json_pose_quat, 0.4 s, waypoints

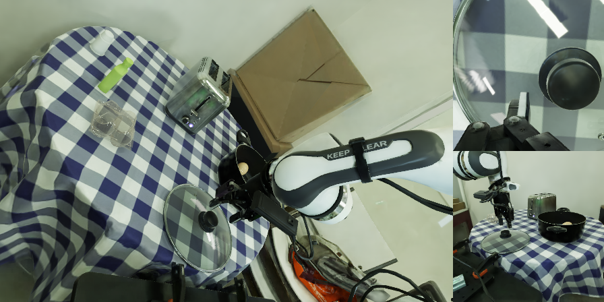R 354 -24 83, 0 0 -100, 24 97 0, 72. Camera 6 495 508, 63 -63 -45, -14 -67 73
{"arm": {"position": [0.354, -0.024, 0.083], "rotation": [0.002, -0.119, -0.993, 0.002], "gripper": 0.072}}

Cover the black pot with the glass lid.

{"arm": {"position": [0.350, -0.021, 0.052], "rotation": [0.002, -0.111, -0.994, -0.002]}}
